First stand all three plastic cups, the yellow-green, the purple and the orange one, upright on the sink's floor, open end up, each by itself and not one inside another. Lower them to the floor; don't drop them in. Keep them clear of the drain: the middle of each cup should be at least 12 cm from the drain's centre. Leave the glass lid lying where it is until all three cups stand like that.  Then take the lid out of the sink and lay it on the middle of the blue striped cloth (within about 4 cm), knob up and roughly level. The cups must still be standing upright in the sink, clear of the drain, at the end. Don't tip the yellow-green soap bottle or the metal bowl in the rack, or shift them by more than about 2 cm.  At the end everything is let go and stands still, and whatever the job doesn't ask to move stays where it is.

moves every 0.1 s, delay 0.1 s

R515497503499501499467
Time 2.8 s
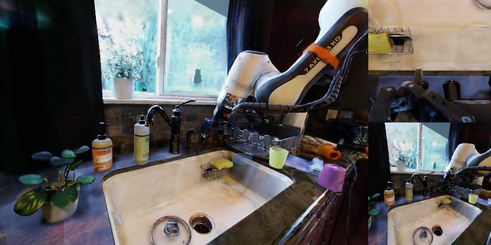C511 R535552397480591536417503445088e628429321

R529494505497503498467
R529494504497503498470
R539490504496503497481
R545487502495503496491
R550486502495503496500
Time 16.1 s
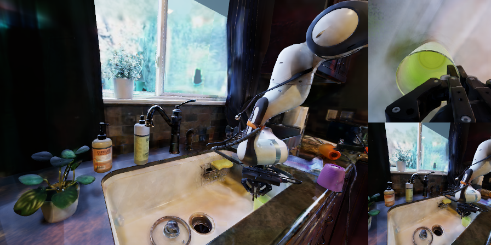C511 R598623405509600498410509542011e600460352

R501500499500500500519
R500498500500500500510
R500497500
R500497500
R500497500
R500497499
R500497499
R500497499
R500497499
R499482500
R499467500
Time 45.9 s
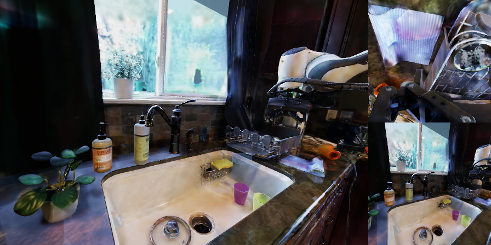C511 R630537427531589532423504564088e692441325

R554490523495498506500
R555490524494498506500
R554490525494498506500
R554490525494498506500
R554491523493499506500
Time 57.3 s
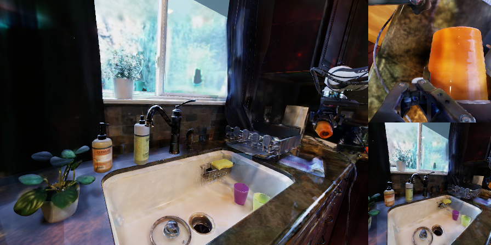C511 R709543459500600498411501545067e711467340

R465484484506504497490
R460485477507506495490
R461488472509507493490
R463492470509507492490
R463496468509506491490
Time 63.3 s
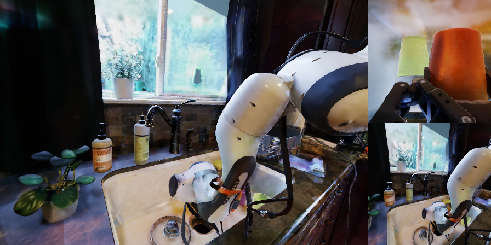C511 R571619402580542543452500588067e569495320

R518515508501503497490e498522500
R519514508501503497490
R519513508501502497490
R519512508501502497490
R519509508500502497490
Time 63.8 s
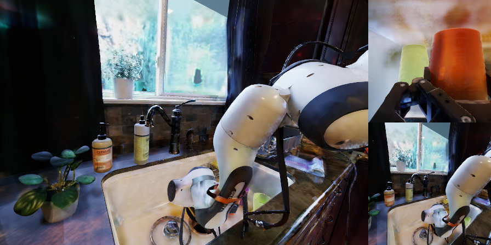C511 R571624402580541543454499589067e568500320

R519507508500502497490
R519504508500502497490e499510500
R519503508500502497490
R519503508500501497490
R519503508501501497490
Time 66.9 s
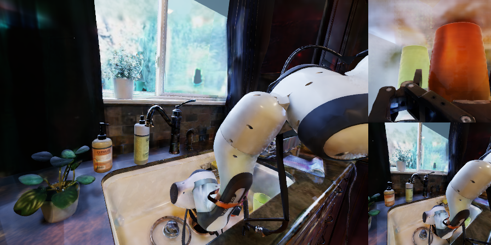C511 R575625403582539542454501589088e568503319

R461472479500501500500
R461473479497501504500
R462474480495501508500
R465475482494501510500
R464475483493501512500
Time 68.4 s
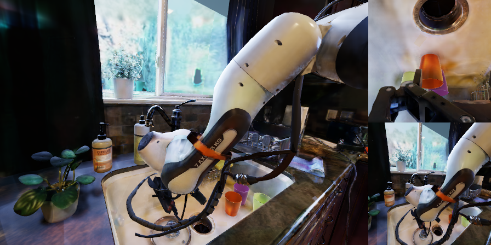C511 R526606383554577534447499585088e572479315

R464503477490499514500
R463505478489499514500
R464506479489499513500
R466507480490499512500
R474506486492500509500
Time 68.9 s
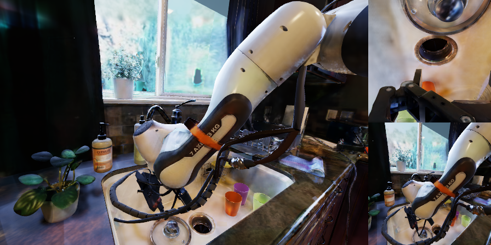C511 R512607374538589526444499583088e574475316

R478508488493500507500
R480510491494500506500
R481511492494500506500
R483511494495500505500
R486510495495501504500
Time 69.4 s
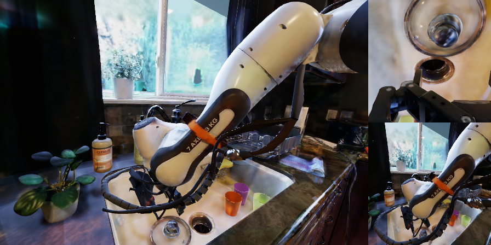C511 R504609369528594521443499582088e574475318

R487510496496501504500
R488511497496501503500
R488511497496501503500
R488512498496501503500
R490511499497501502500
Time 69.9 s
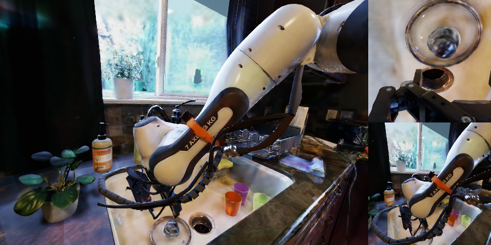C511 R500609367524596518443499582088e574475319

R492511501
R494511501
R495511502
R496511502
R496511502
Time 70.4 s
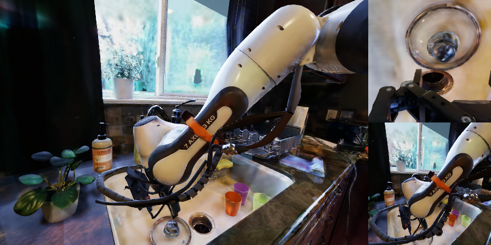C511 R499610366522596516443499582088e574475319

R496510503
R497507502
R498504501
hold
R500498499
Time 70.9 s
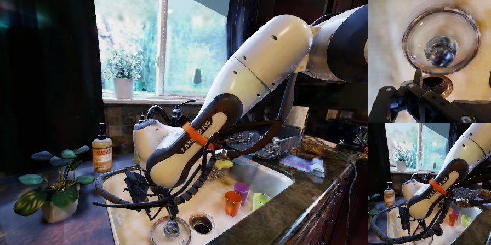C511 R498613367522596515443500582088e573478320

R502497498
R503497499
R503497499
R504497499
R504497499
R503497499
R502497499
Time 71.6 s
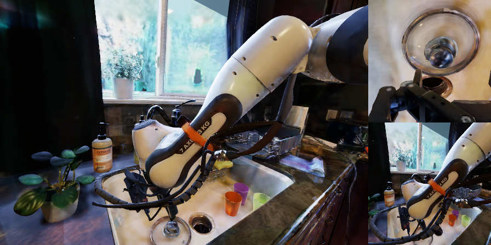C511 R498613367522596515443500582088e573479320

R502497499
R501497499
R501498499
R501499499
hold
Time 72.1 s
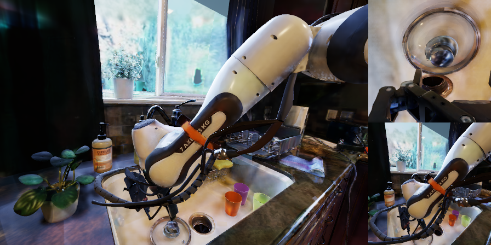C511 R498612367523596515444500583088e573478320

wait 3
R506513499501503499500
R510525499502507497500
R513537501502508497500
R511546505503508498500
R508547508503506499500
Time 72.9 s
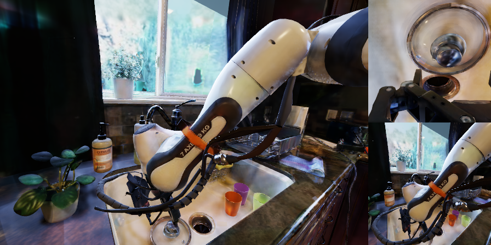C511 R502617366526596514447502585088e572480320

R502544510503504501500
R496536512503502502500
R492530513503502503500
R489521512503502504500
R488515511503502504500
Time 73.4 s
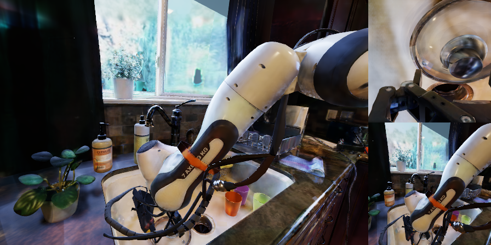C511 R507628366530594513449504586088e570487321

R487511509503502504460
R488510509503501504460
R488510508502501504460
R489510508502501503460
R491510507502501503460
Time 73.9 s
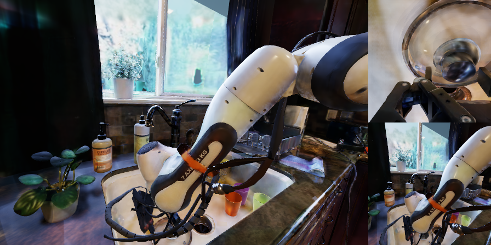C511 R506629367529595514450503586059e570488321

R494508505502501502460
R496508503501501501460
R498508502501501501460
R498508501
R499508501
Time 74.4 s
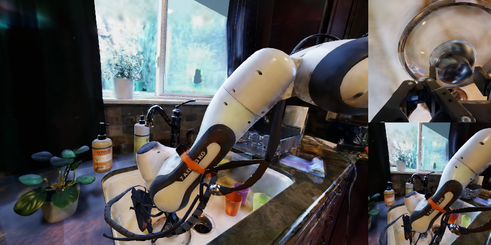C511 R504630368527595515450501587054e570489321

R499508501
R499508501
R499493501
R500478501
R509457503501503501490
R519436504500506500490
R537424505500509500490
R538436500499507499490
R552438497498508498490
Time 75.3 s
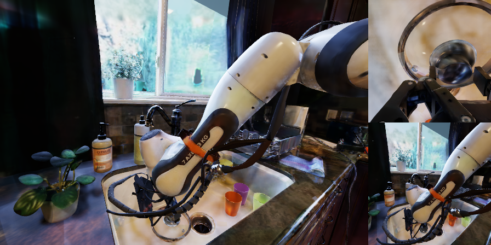C511 R504621372526595515454498589054e572483322

R561440495498509497490
R553454493498507497490
R557449494499508498490
R560444495499509499490
R566437497499510499490
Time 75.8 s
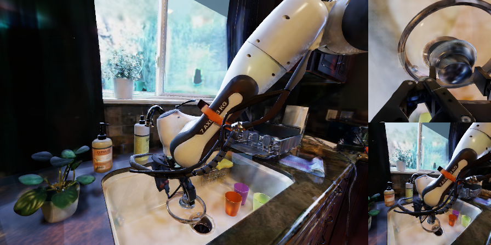C511 R519603377528595512464499593054e580464322

R553448495499507499490
R556445494498507499490
R560444494498507499490
R567441497499508498490
R555452495499506498490
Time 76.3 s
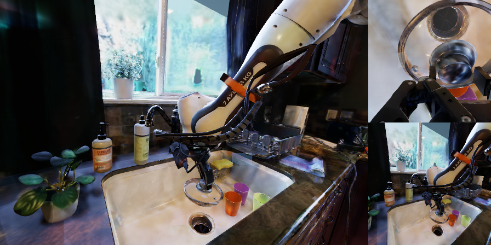C511 R535588380528596508475499597054e592450321

R557451494499506498490
R542464490499504498490
R531474489
R521482489
R515488489
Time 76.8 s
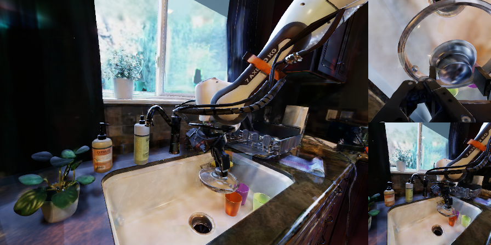C511 R547577382529596505482500598054e603440321

R513490491
R510490493
R506491496
R503493499
R501497501
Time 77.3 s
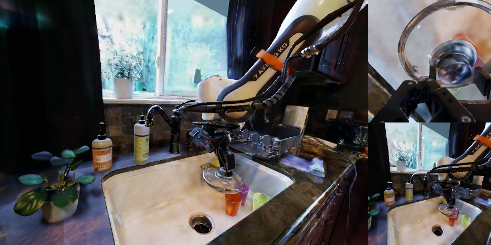C511 R551575379531595505481500598054e607438320

hold
R499502501
R499503501
R498502501
R498502501
R498502501
R498502501
R498502501
R498502501
R498502501
R498502502
R498501502
R497500502
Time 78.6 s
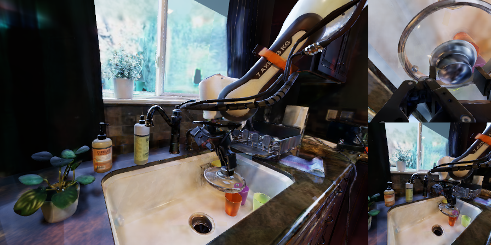C511 R552574379531595505482501598054e608437320

R497500502
R497500501
hold
hold
hold
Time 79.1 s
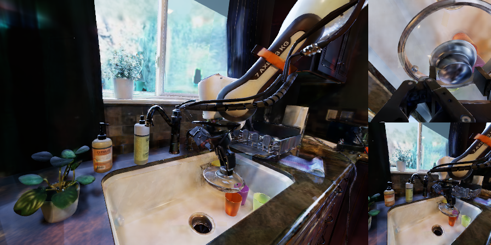C511 R551574380531595506481500598054e608437320

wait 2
R518489504500503501490
R536478508500506501490
R549472510500507501490
R557468508499508501490
R556469502498508501490
R555472498498508502490
R554475497498507502490
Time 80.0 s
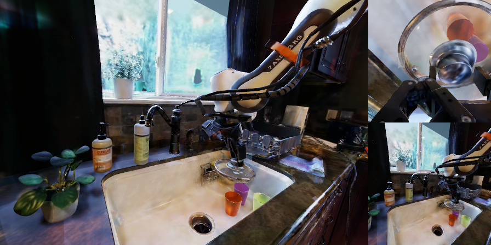C511 R564567386532595505489499599054e618433321

R553478496498507502490
R554481497498507501490
R555484497499507501490
R553486498499507502490
R553488498499507502490
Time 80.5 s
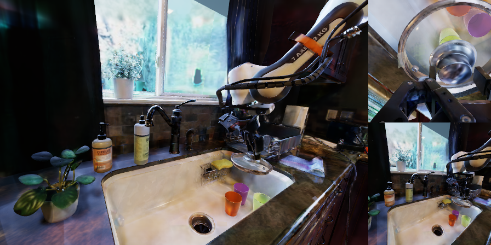C511 R580561390533595502497499600054e631429322

R553489498498507502490
R551490497498507502490
R551491498498507502490
R551491498499507502490
R550492498499507502490
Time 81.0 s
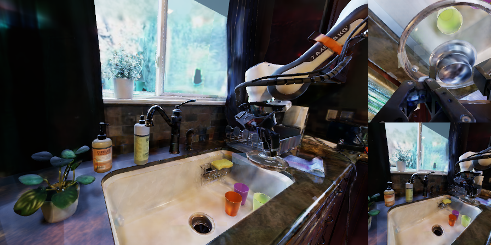C511 R600558394533594499506499600054e645427322

R550492497499507503490
R550493497499507503490
R548493497499507503490
R548494498499507503490
R548494498499507502490e534503482
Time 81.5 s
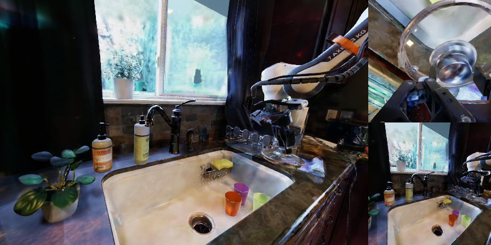C511 R616556397532595497514499599054e656427320

R547494498499506502490e530503482
R547494499499505502490
R547494500499504502490
R545494500498504502490
R546494500498504502490
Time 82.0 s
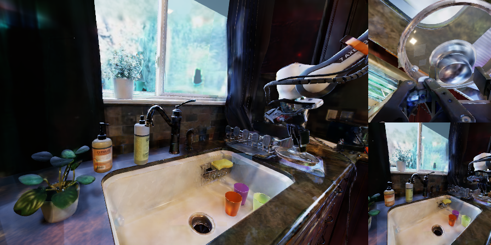C511 R635554401532595494525498597054e664428316

R547495502498504502490
R546494503499504502490
R545494507499502502490
R545493511
R543493514
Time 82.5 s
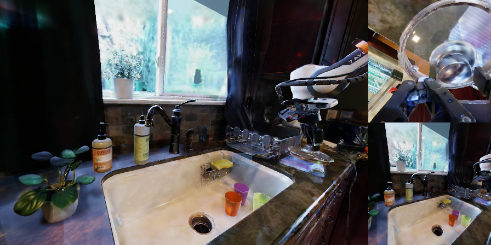C511 R652553404531595491532499595054e668428313

R538494522
R534495530
R528497534
R515506540
R501514544
